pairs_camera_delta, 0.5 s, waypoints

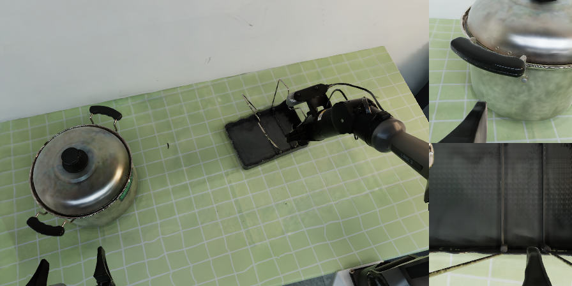R 214 -26 835, -18 12 98, 92 -32 21, 41. L -266 221 644, -18 -68 71, 98 -21 5, 100. Camera 831, 0 -45 -89

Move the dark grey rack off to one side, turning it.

R: position x=+0 y=-2 z=+2 rotation rx=-0.5 ry=+0.6 rz=-0.4 grip=-41
